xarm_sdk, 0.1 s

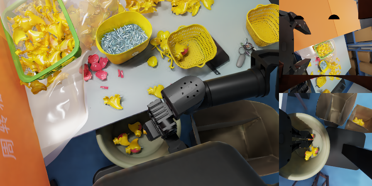R 198 -75 -46, -7 1 -100, -20 98 2, 6. L 369 343 531, 54 -12 -83, -27 -96 -3, 108. Camera 139 7 753, 29 -9 -95, -30 -95 0
right.set_servo_cartesian([197.9, -75.0, -46.5, 178.7, -4.0, -168.6])
right.set_gripper_position(48)
left.set_servo_cartesian([369.0, 343.1, 530.9, -177.7, -33.9, -16.8])
left.set_gripper_position(850)

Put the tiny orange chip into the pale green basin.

right.set_servo_cartesian([194.2, -76.7, -74.6, 179.1, -4.5, -170.1])
right.set_gripper_position(0)
